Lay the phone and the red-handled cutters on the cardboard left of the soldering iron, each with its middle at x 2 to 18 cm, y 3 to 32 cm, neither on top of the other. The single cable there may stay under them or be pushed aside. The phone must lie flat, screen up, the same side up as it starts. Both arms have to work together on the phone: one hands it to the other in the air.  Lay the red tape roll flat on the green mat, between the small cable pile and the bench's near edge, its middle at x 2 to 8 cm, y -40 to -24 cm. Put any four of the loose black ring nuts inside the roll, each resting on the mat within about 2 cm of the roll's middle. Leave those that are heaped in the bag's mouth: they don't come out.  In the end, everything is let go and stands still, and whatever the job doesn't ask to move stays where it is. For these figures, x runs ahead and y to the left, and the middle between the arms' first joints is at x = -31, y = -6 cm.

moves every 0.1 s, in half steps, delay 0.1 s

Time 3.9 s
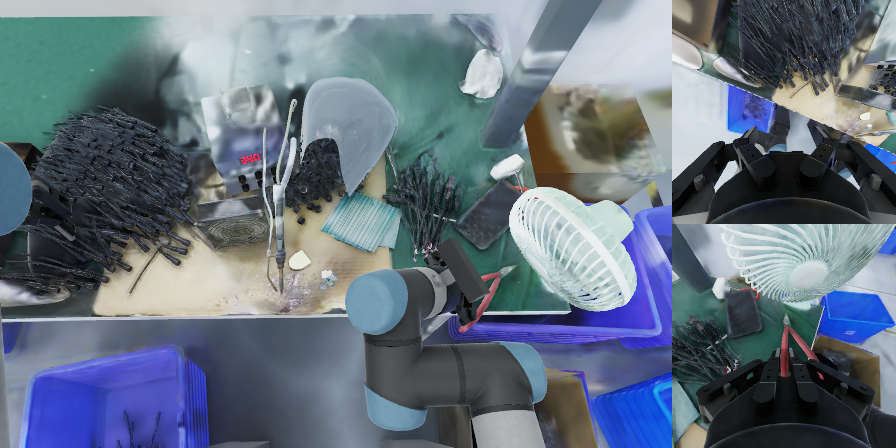C565 R558677302564571529542499409011 L397631299508598484590500544085

R498494502
R498494502
R498494502
R498494502
R500496502
hold
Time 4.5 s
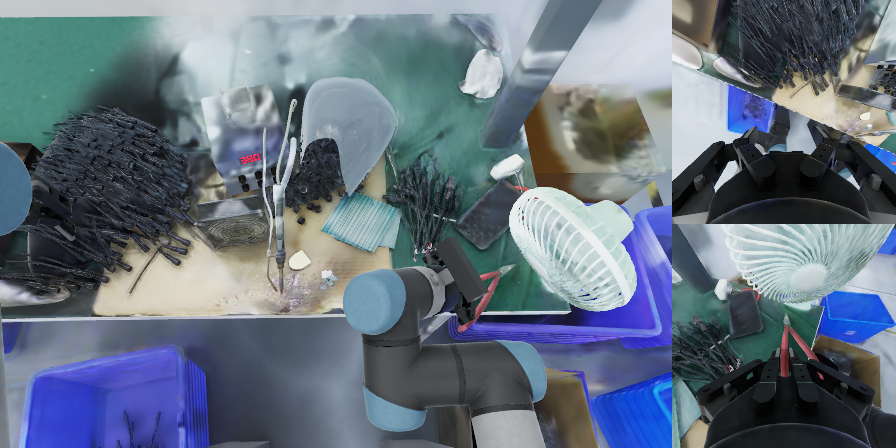C565 R557676302564570530542500409011 L397631299508598484590500544085

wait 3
R484486497500488500490
R469474493500476500490
R435446488500448500490
R413432484500432500490
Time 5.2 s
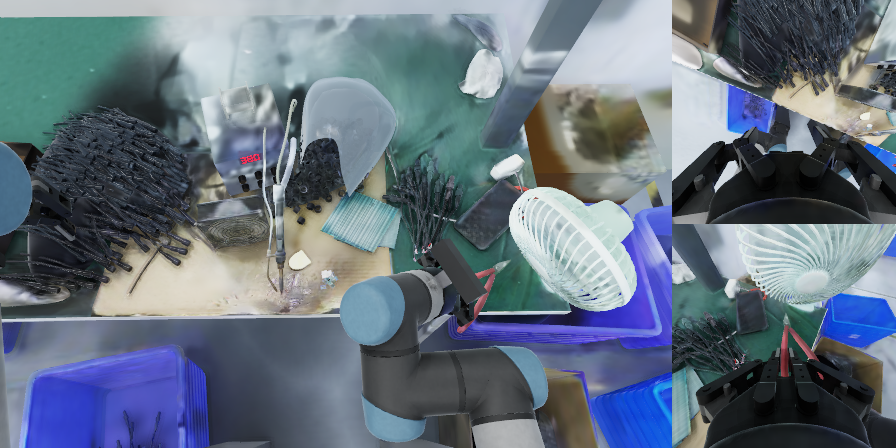C565 R552672302560570538554500416011 L397631299508598484590500544085

R383414481500424500490
R369410482500428500490
R357412485500442500490
R355418484500452500490
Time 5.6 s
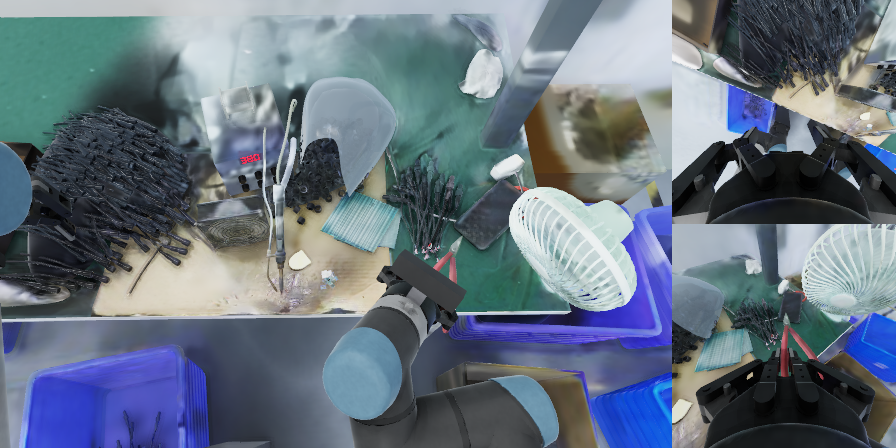C565 R530656298537570561585500448011 L397631299508598484590500544085

R350422488500466500490
R350424488498468500490
R346430490498470500490
R346436490498470500490
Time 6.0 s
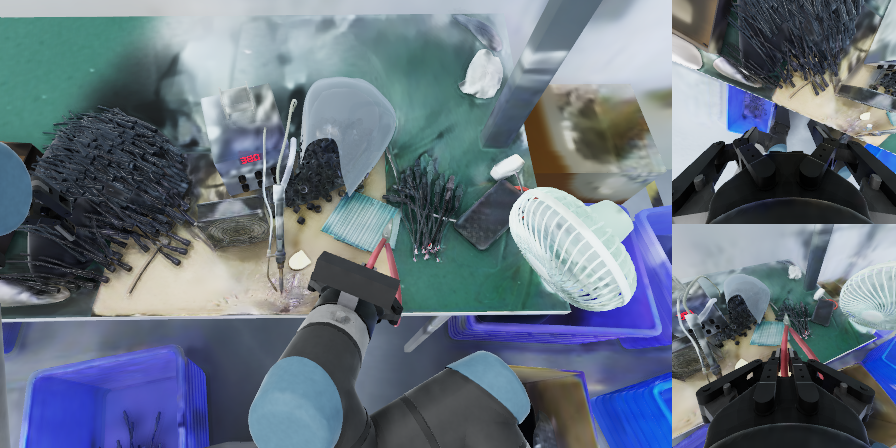C565 R503642296524571567594500467011 L397631299508598484590500544085

R340458493500468500490
R336474495500466500490
R332502494500464500490
R332516494500464500490
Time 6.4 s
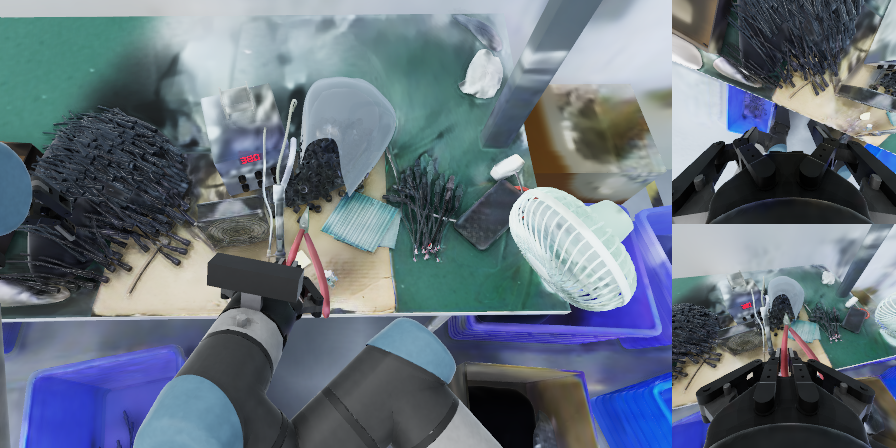C565 R474635295509571570599500487011 L397631299508598484590500544085

R360568495500472500490
R386606495500478500490
R438648496498492500490
R466660497
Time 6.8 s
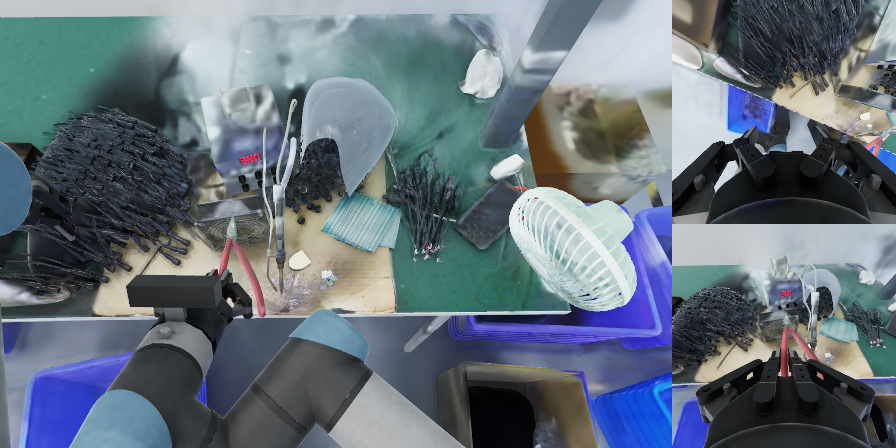C565 R454647294499570571600501501011 L397631299508598484590500544085

R492654501498504498490
R496636504
R499604506
R503584506
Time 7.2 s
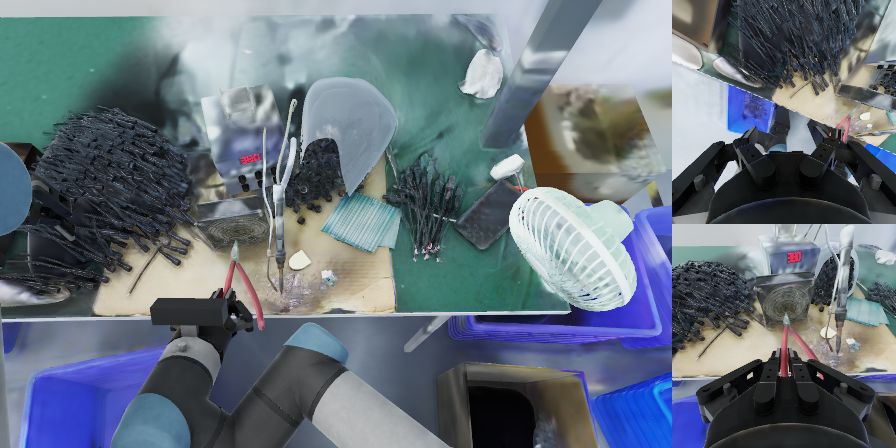C565 R452672295500570571600500500011 L397631299508598484590500544085

R503554506
R504538504
R502520500498500500515
R502514500498500500515
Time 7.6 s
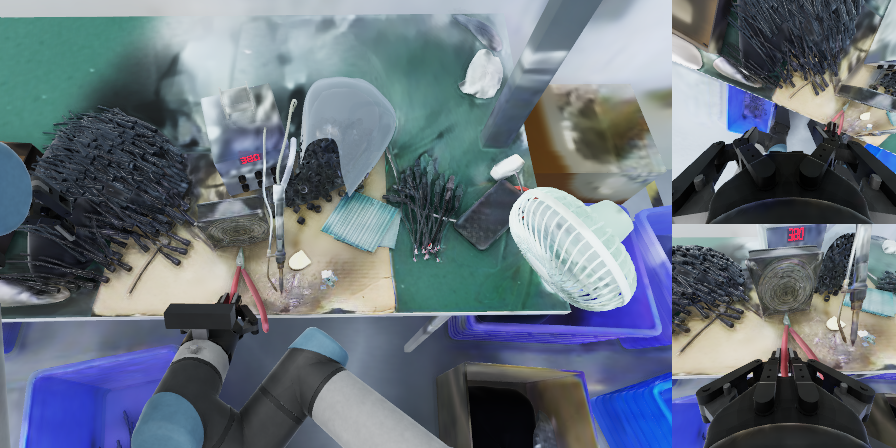C565 R452681295500570571600500500011 L397631299508598484590500544085

R502510500498500500515
R502508500500500498506
R502508500
R502508500
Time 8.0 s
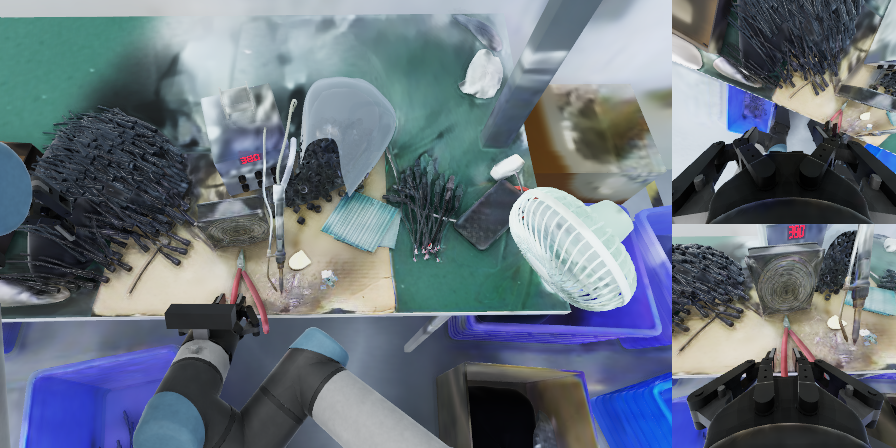C565 R452681295500571571600500500026 L397631299508598484590500544085

R502506500
R502504500
hold
hold
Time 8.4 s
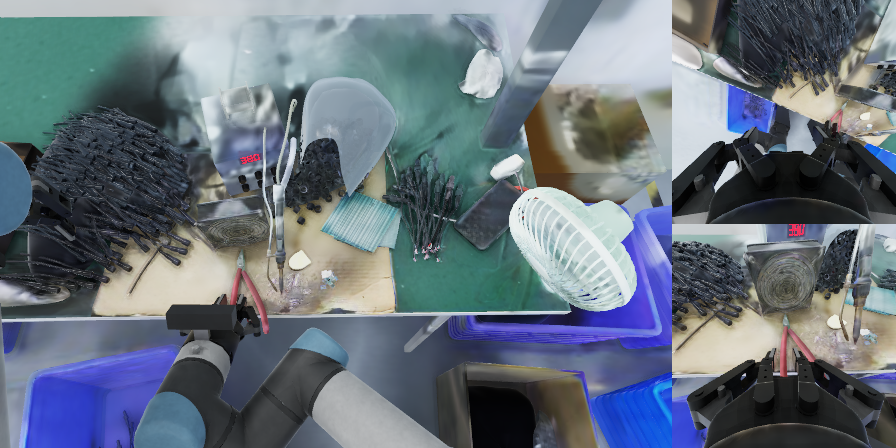C565 R452682295500571571600500500026 L397631299508598484590500544085

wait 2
R497482492
R496462482
R513424467502504500500
R532400459506506501500
R574398463510512501500
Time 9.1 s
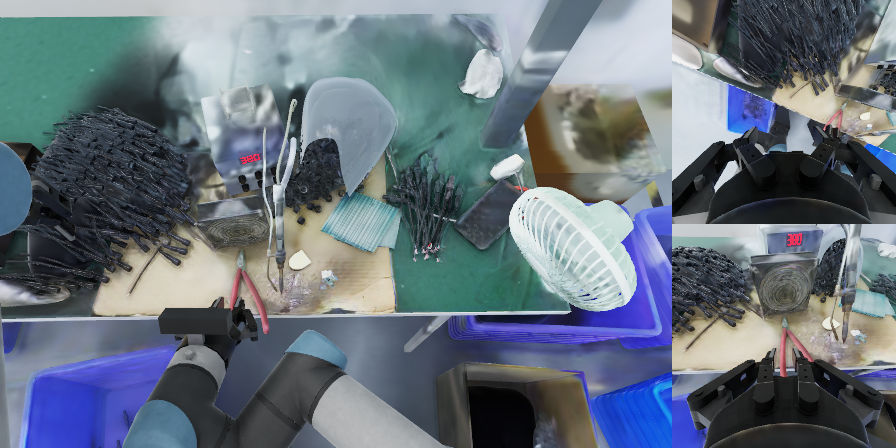C565 R453675292502571571600499499026 L397631299508598484590500544085

R603414473512514501500
R631448490512516501500
R639468501512514501500
R641490515510518499500
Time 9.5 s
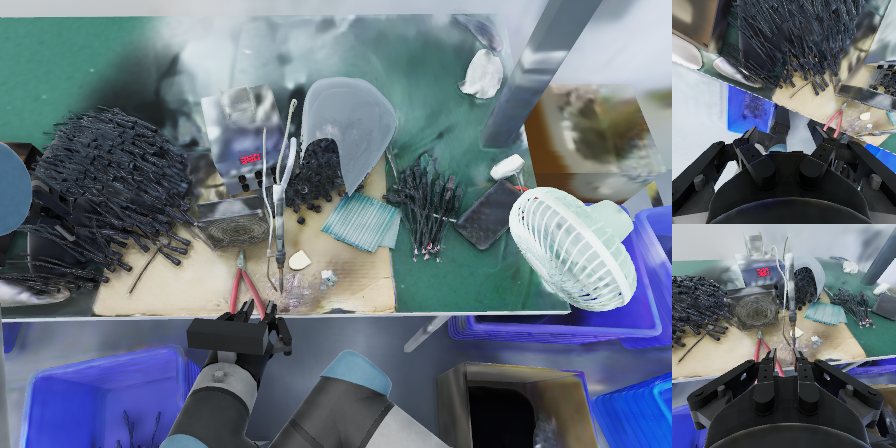C565 R475662288509565575599499489026 L397631299508598484590500544085

R642496523510520499500
R637504541508526499540
R634510551508528499540
R627514564506532499540
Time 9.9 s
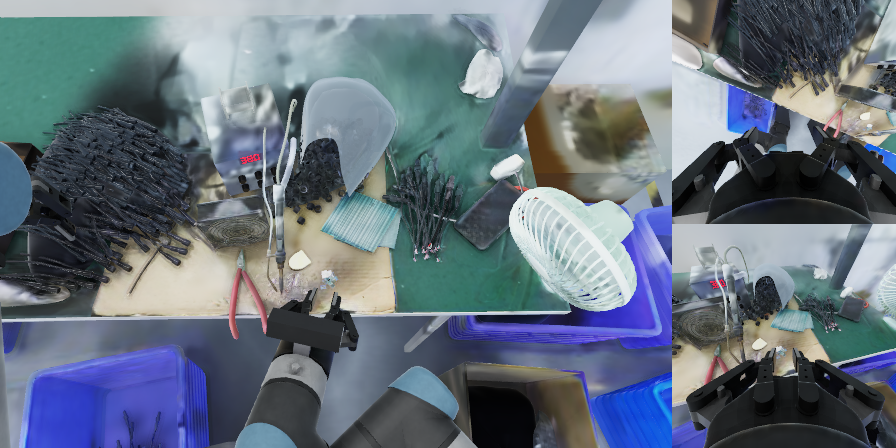C565 R497662293519561577597499477034 L397631299508598484590500544085

R624516570506534499540
R620516573506536499532
R620518575506536497519
R620522575504536496507
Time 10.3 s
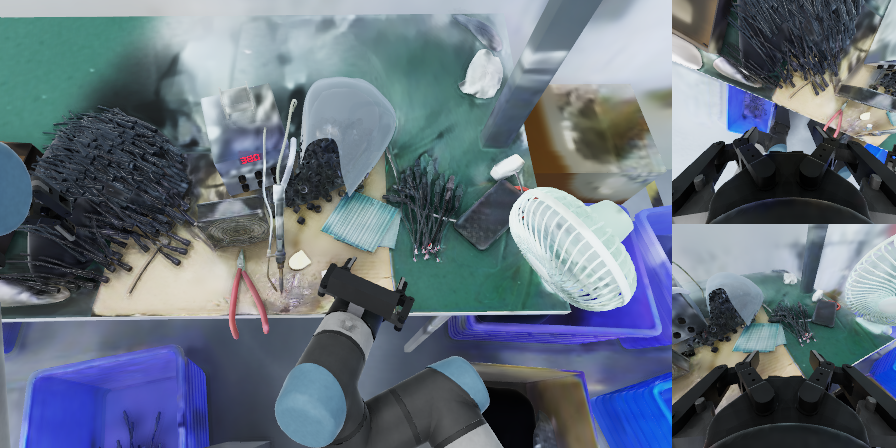C565 R519665306536558573590499456081 L397631299508598484590500544085

R620522575504536496500
R620522575504536498500
R620522575504536496500
R620524571504534498500
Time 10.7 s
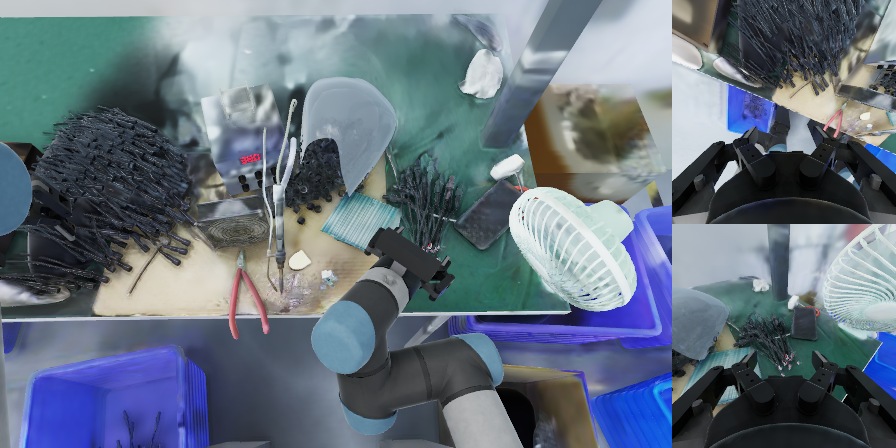C565 R541670320553555565578499437085 L397631299508598484590500544085

R618524567504532498500
R604526550504520498500
R589528536502510498500
R563524518
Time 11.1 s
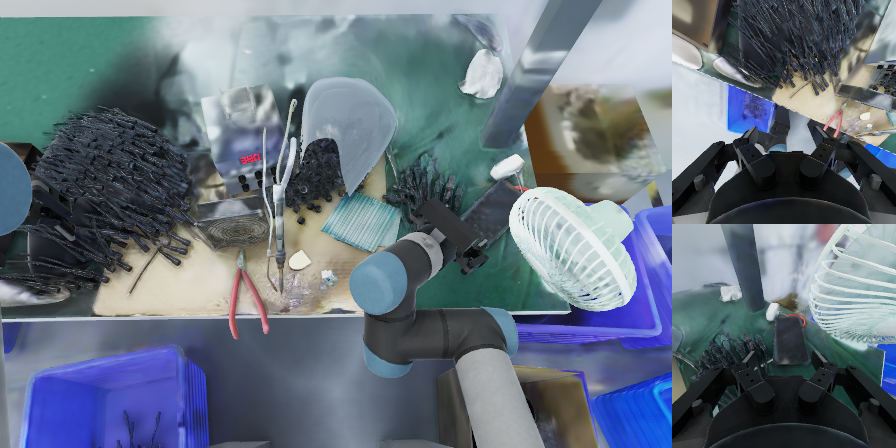C565 R561675331564553556566499425085 L397631299508598484590500544085

R545518512
R520508504
R508504503
hold
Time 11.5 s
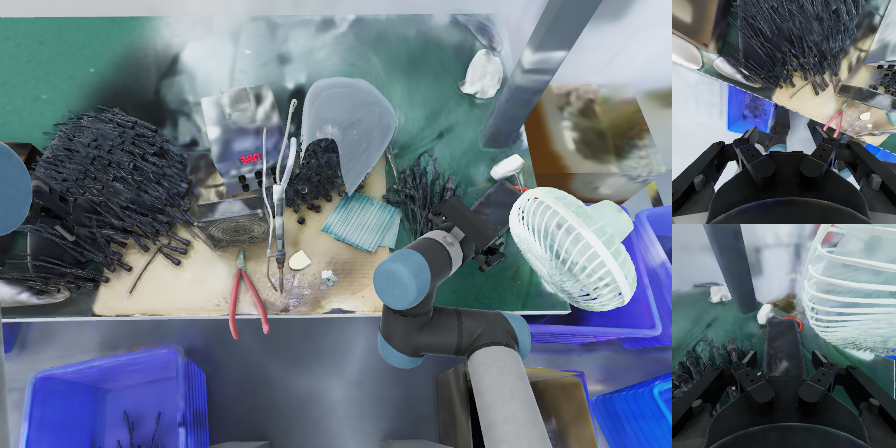C565 R568678333564553555566500425085 L397631299508598484590500544085

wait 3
R507512507
R513524513
R518532518
R518532518
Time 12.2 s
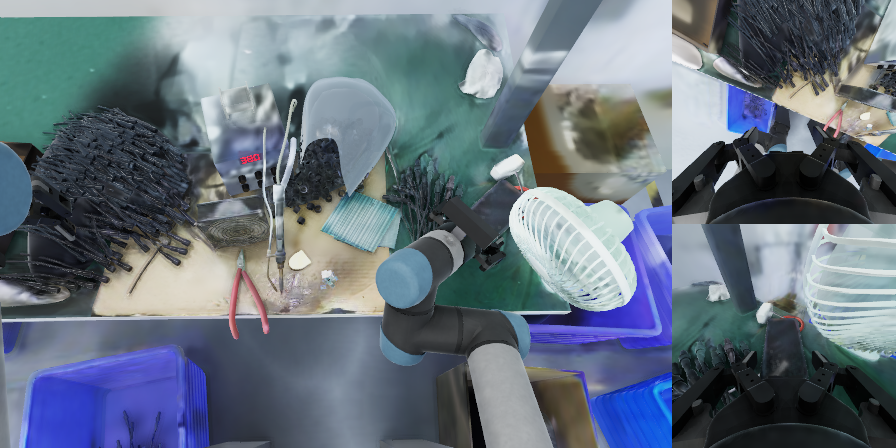C565 R570681334564553556566500425085 L397631299508598484590500544085

R517524514
R513518509
R506508505
R502506502
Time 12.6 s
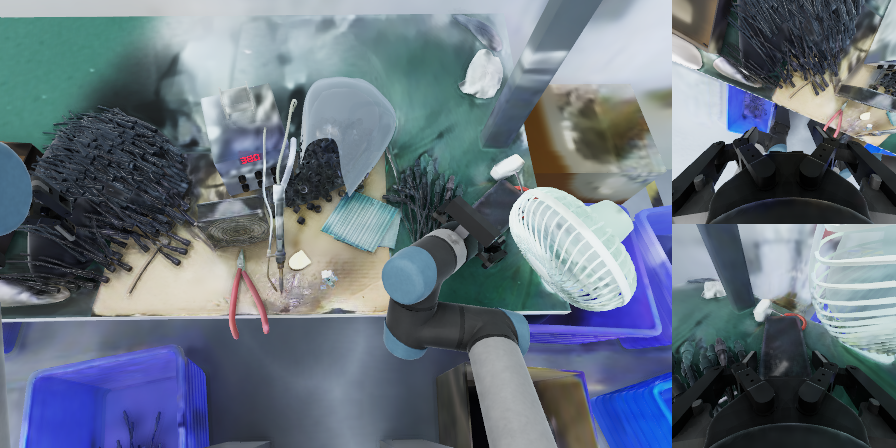C565 R572684336564553556566500425085 L397631299508598484590500544085

R500502500500502500483
R500502500500502500483
R500500500500502500484
R498496500500500500490
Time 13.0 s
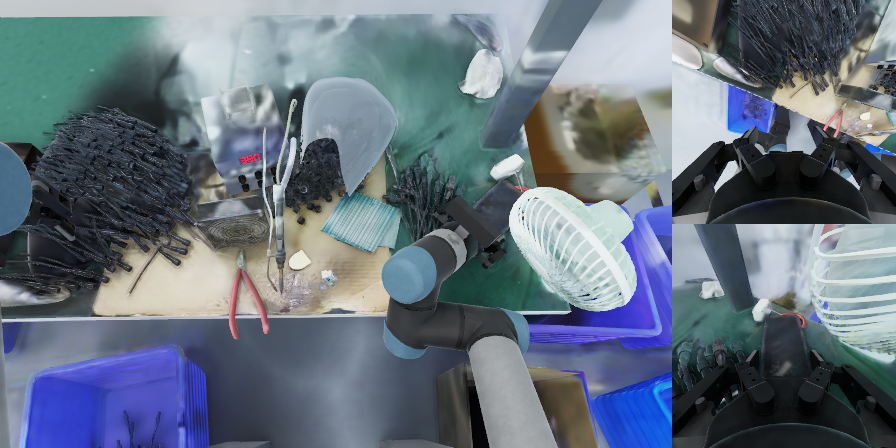C565 R572685336565553555565500424077 L397631299508598484590500544085

R488476495500500500490
R477456488500500500490
R473446485
R475452488
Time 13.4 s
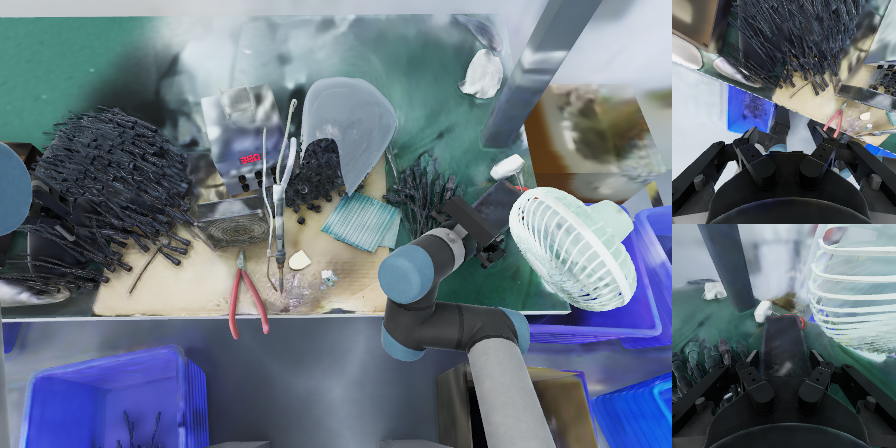C565 R570681335565553555565499424077 L397631299508598484590500544085

R487468493
R492480497
R498490502
R498492502
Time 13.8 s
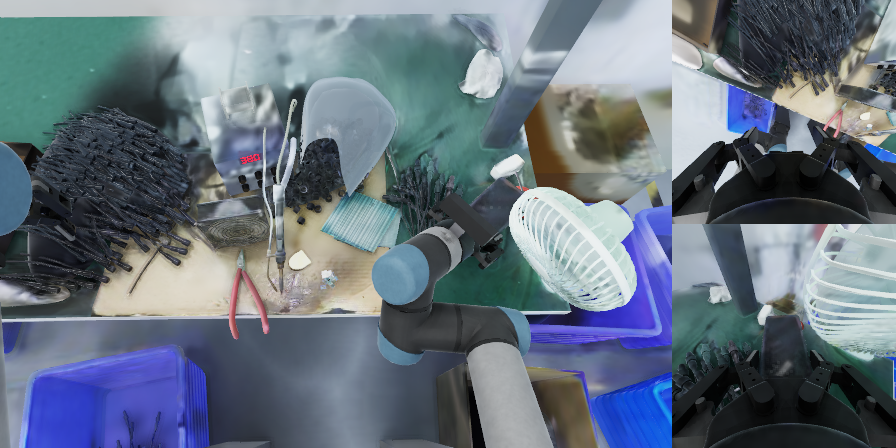C565 R568677333565553554565499424077 L397631299508598484590500544085

R500492502
R500492502
R500494502
R500496500
hold
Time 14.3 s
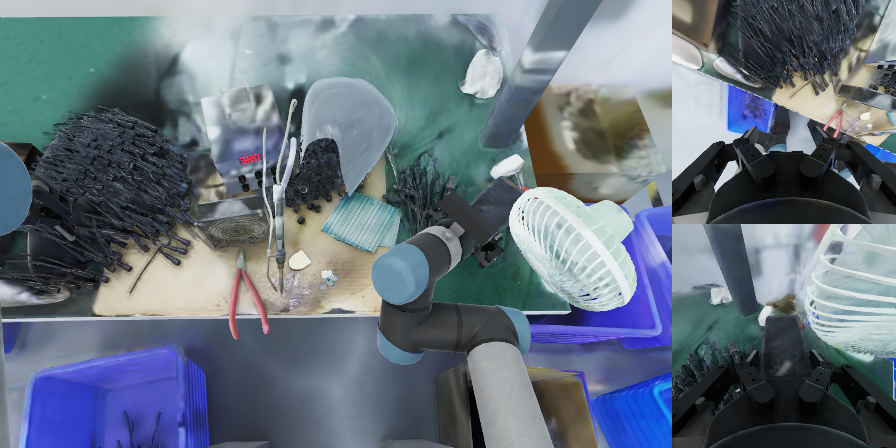C565 R568676334565553555565500424077 L397631299508598484590500544085

hold
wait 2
R487492489500488500490 L522500502
R476484478500476500490 L546500504
R454472458500454500490 L594498509500504500500
